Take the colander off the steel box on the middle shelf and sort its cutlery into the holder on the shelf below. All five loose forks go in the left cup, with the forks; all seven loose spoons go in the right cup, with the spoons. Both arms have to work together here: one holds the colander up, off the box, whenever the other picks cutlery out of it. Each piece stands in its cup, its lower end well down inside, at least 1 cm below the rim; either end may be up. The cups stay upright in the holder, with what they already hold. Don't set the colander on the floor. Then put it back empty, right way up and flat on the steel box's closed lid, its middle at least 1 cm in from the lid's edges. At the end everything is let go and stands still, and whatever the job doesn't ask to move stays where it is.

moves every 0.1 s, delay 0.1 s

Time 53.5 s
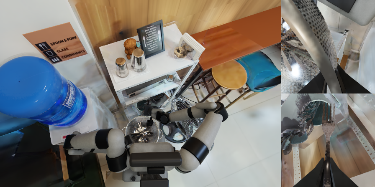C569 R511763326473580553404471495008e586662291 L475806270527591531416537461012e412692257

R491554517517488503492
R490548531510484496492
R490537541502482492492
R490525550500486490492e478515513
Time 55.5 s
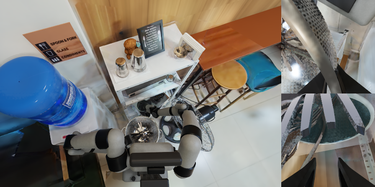C569 R503805350473575561405491469032e565698299 L475806270526591531416537461012e412692257

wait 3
R499497501500497500500
R498494503501493500500
R501489503500488500500
R505483505499486499500
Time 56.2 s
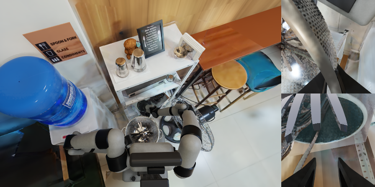C569 R501804349468574559408489463032e565697299 L475806270526591531416537461012e412692257

R513478498494485499500
R521476488488486499500
R527476479481491498500
R530475475476496498500
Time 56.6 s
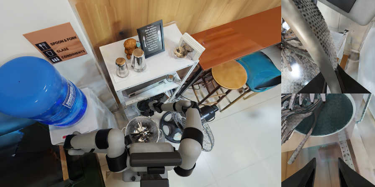C569 R505797345457581540418483446032e569686300 L475806270526591531416537461012e412692257

R526476473475501498523
R524478474475505498523
R517479475476507498513
R514480476476509498500
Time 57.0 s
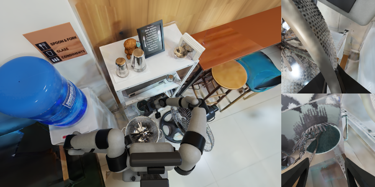C569 R516789331462592505415468458054e573674300 L475806270526591531416537461012e412692257

R510482476476511498500
R509483478477512498500 L499500500500499500490
R508484482479514496500 L498500499500498500490
R506484484479515496500 L498500498500497500490
